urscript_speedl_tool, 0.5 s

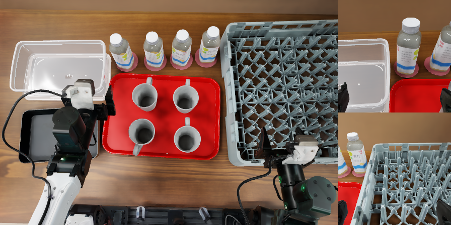R 282 647 102, 1 27 96, 100 1 -1, 88. L -228 675 235, 5 38 92, 100 0 -6, 89. Camera 880, -2 97 23, 100 2 0

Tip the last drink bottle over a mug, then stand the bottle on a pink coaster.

speedl(in_tool([0.000, 0.000, 0.000, 0.00, 0.00, 0.00]), a=5) # right
rq_move(17) # right
speedl(in_tool([-0.031, -0.056, -0.201, 0.08, 0.18, -0.04]), a=5) # left
rq_move(14) # left
